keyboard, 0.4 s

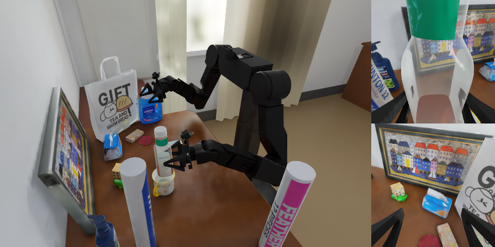R -206 549 1038, -76 24 -61, -64 -8 77, 81. L -72 586 625, -98 14 -11, -11 4 99, 62. Base. Camera 826, 0 56 83, 100 0 0

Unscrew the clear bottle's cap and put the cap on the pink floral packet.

R> d7 r25 s49 i11 q3 l16 x11 L> a2 f27 w96 k4 e28 l1 x40 B 0 0 -0.2
